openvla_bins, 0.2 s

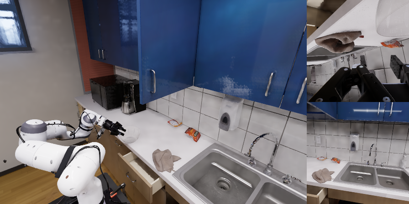R -236 244 1283, 88 46 12, 14 -50 86, 44. Camera 1048, 0 -93 -38

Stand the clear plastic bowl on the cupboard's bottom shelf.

129 130 129 128 128 128 130
